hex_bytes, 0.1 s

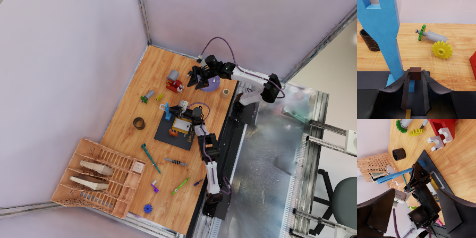R 87 1154 575, -80 59 -4, 58 79 19, 84. L -50 1279 466, -95 -1 32, 32 0 95, 20. Camera 1349, 0 95 30, 100 0 0

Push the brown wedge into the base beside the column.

8008008008008008000007FA800802800800800FFF
